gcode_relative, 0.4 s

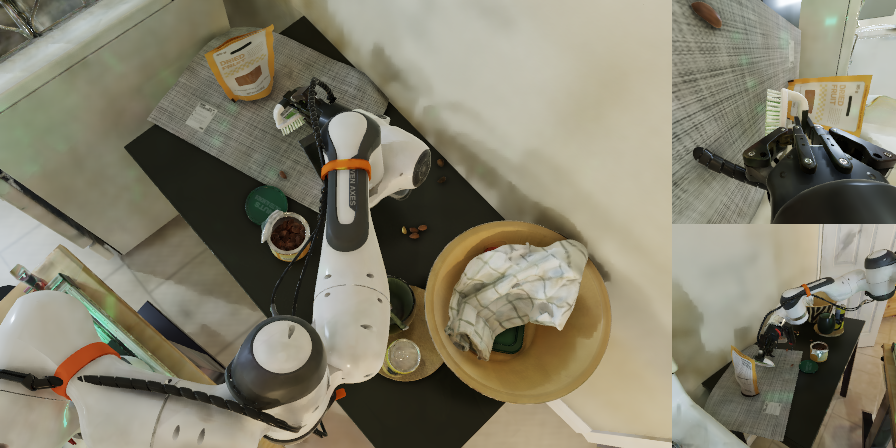R 638 142 76, 0 93 -37, 0 37 93, 15. Camera 242 -311 1104, 23 20 -95, 64 -77 0

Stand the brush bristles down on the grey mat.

G91 G1 X0.7 Y-0.4 Z0.0 A0.2 B0.2 C0.3 S0.1
